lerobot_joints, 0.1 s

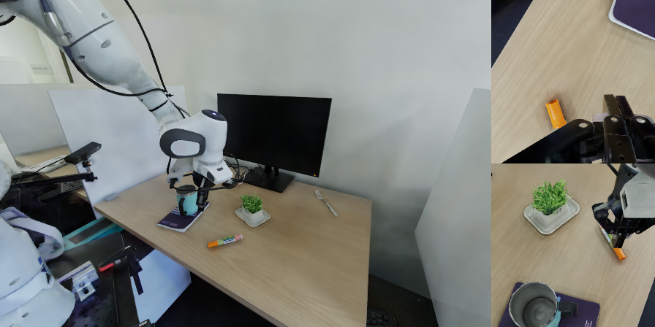R joints 0 7 4 -142 22 141 18, 444 69 148, -11 24 -96, 57 81 14, 0. Camera 234 -503 571, 53 75 -40, 81 -58 -1
{"j1.pos": -0.1, "j2.pos": 6.6, "j3.pos": 3.9, "j4.pos": -142.0, "j5.pos": 22.5, "j6.pos": 141.2, "j7.pos": 18.4, "grip.pos": 0}

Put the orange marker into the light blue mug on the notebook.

{"j1.pos": 0.0, "j2.pos": 6.9, "j3.pos": 3.8, "j4.pos": -141.7, "j5.pos": 21.8, "j6.pos": 141.3, "j7.pos": 18.6, "grip.pos": 47}
